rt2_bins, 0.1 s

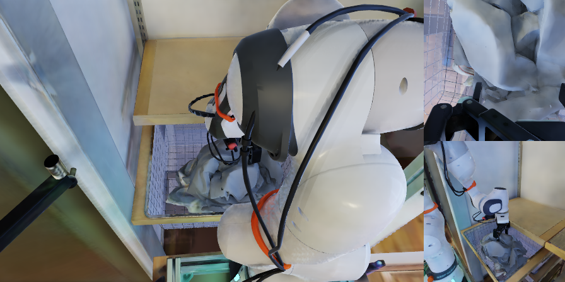R 371 -9 -68, -1 0 -100, 99 15 -1, 88. Camera -155 154 704, 60 -6 -80, -10 -100 0

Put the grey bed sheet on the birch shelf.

0 128 128 117 128 128 128 0
